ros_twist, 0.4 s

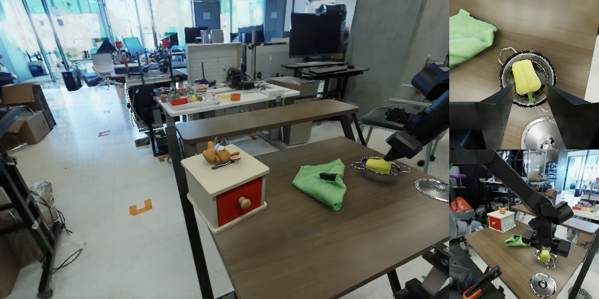R 517 -140 69, 41 11 -90, 26 -97 0, 41. Camera 199 450 365, 84 -30 -46, -36 -93 -4

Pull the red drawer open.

twist: {linear: {x: 0.002, y: 0.001, z: 0.010}, angular: {x: 0.01, y: 0.01, z: -0.03}}
gripper: {position: 0.041}
